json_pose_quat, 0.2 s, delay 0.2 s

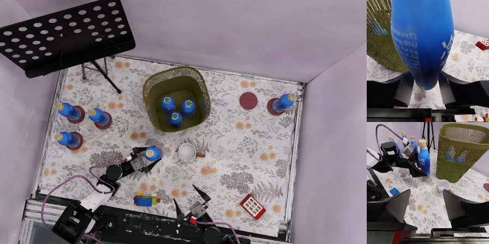R 205 -81 277, 70 70 -13, 70 -71 1, 86. L 341 65 142, 59 -80 -3, -80 -59 0, 53. Camera 300 -60 1547, 14 2 -99, 16 -99 0
{"right": {"position": [0.205, -0.081, 0.277], "rotation": [0.247, -0.695, -0.291, -0.610], "gripper": 0.086}, "left": {"position": [0.341, 0.065, 0.142], "rotation": [0.313, 0.641, -0.325, 0.621], "gripper": 0.053}}

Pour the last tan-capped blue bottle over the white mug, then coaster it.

{"right": {"position": [0.204, -0.081, 0.266], "rotation": [0.243, -0.705, -0.293, -0.599], "gripper": 0.087}, "left": {"position": [0.249, -0.041, 0.154], "rotation": [0.492, 0.515, -0.528, 0.463], "gripper": 0.012}}
